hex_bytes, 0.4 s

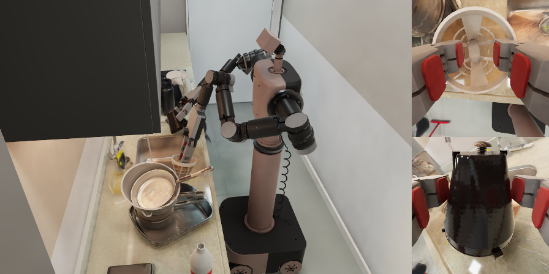R -187 1081 1749, -53 29 -80, -58 57 59, 89. L -106 1037 1308, -30 93 -22, -11 19 98, 60. Camera 1190, 0 56 83, 100 0 0

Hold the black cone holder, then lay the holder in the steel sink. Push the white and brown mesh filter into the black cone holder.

7DB78E8B88047CEA4FA4182B8D4787779837830335
